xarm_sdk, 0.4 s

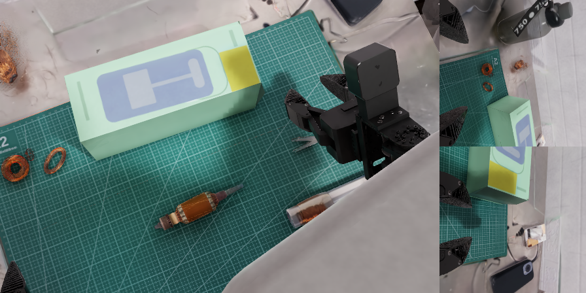R 360 -150 109, 71 6 -70, 8 -100 0, 46. L 266 341 184, 78 -21 -59, -27 -96 -1, 92. Camera 152 64 826, 23 -8 -97, -33 -94 0
right.set_servo_cartesian([359.8, -149.9, 108.9, -179.7, -45.7, 4.4])
right.set_gripper_position(420)
left.set_servo_cartesian([266.0, 340.9, 183.6, -178.6, -53.9, -16.9])
left.set_gripper_position(850)

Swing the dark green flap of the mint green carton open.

right.set_servo_cartesian([358.7, -117.2, 95.7, -179.5, -44.2, 2.8])
right.set_gripper_position(411)
